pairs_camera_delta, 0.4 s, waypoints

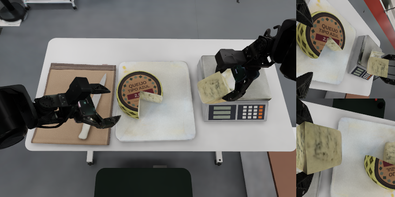R 263 -38 734, -27 40 88, -14 -92 37, 85. L -105 18 692, 68 -6 73, 43 84 -33, 95. Camera 866, 1 -37 -93

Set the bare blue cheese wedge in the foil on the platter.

R: position x=+97 y=-73 z=+32 rotation rx=-0.1 ry=+4.8 rz=+12.2 grip=-11 | L: position x=+0 y=+0 z=+0
